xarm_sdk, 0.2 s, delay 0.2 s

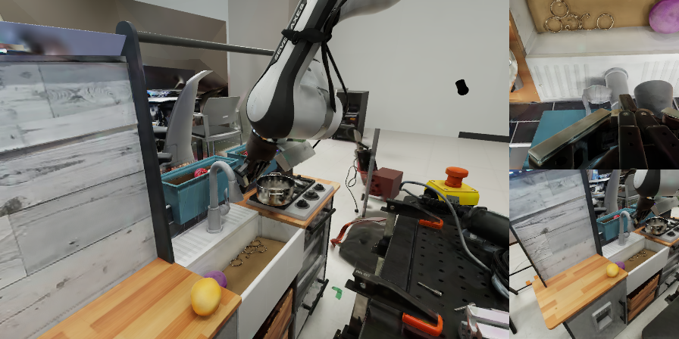R 692 -45 260, 42 2 -91, -3 100 1, 0. Camera 299 455 542, 55 -76 -34, -81 -58 0
arm.set_servo_cartesian([691.8, -45.2, 259.5, 179.3, 25.0, -178.5])
arm.set_gripper_position(0)

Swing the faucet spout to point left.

arm.set_servo_cartesian([688.2, -0.3, 262.5, 180.1, 24.8, -179.0])
